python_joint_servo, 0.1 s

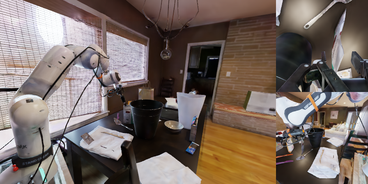R joints 4 33 23 -93 -40 119 82, 662 198 205, 18 -33 -93, 61 78 -16, 50. Camera 8 -625 549, 69 69 -20, 71 -70 3
arm.servo_j([0.075, 0.569, 0.403, -1.626, -0.697, 2.071, 1.429])
arm.gripper.move(0.050)

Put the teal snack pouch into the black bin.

arm.servo_j([0.074, 0.595, 0.392, -1.629, -0.714, 2.099, 1.439])
arm.gripper.move(0.010)
